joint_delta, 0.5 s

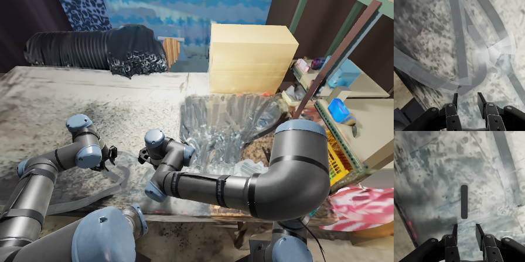R joints -20 -109 -103 -58 90 0, 322 140 96, 0 0 -100, 94 -35 0, 33. L joints -58 -69 -134 -68 90 -27, 332 402 149, 0 0 -100, 86 -52 1, 36. Camera -82 -30 926, 65 2 -76, 5 -100 2

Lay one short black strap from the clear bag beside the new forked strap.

R500525525450500500499 L500500500500500500499
